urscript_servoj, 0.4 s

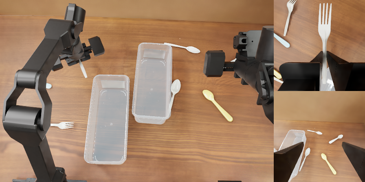R joints 1 70 75 -44 0 -1, 355 -239 309, 78 2 -63, 4 -100 1, 86. L joints -5 115 98 -57 -8 -30, 447 236 126, 27 12 -96, 44 -90 1, 6. Camera -6 10 808, 44 1 -90, 4 -100 1
servoj([0.0177, 1.2218, 1.3031, -0.7604, -0.0086, -0.0135]) # right
rq_move(0) # right
servoj([-0.0813, 2.0086, 1.7105, -1.0023, -0.1396, -0.5149]) # left
rq_move(237) # left

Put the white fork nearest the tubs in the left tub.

servoj([-0.1946, 1.6880, 1.4751, -0.9957, -0.0911, -0.3412]) # left
rq_move(255) # left
